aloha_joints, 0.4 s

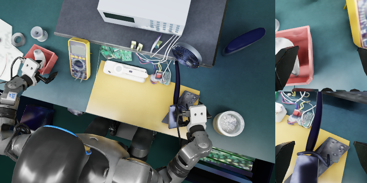R joints 5 -26 -39 -30 3 54 64, 221 -269 141, 71 32 -62, 36 -93 -6, 82. L joints 20 71 19 1 -44 21 -29, 242 336 102, 68 -19 -71, -36 -93 -10, 82. Camera 183 -153 876, 6 11 -99, 24 -97 -9
[0.347, 1.231, 0.336, 0.021, -0.763, 0.375, -0.508, 1.00, 0.091, -0.455, -0.686, -0.520, 0.059, 0.944, 1.120, 1.00]

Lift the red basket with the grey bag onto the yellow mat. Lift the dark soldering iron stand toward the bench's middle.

[0.390, 1.281, 0.274, 0.128, -0.875, 0.223, -0.403, 1.00, 0.091, -0.455, -0.686, -0.520, 0.059, 0.944, 1.120, 1.00]
